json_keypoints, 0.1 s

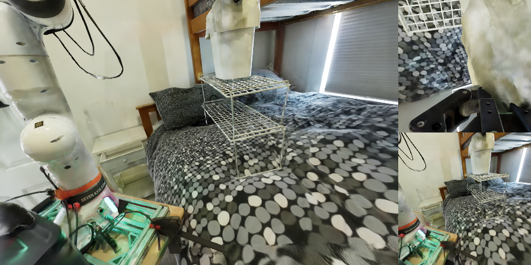R 533 -459 616, 38 -42 -82, 87 46 17, 7. Camera -233 -559 484, 82 37 -44, 35 -93 -14
{"arm": {"points": [486.9, -408.4, 714.6, 521.0, -465.3, 613.7, 544.9, -452.8, 618.4]}}

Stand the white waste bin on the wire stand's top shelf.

{"arm": {"points": [482.6, -404.7, 692.2, 520.9, -460.9, 592.8, 538.4, -451.6, 596.4]}}
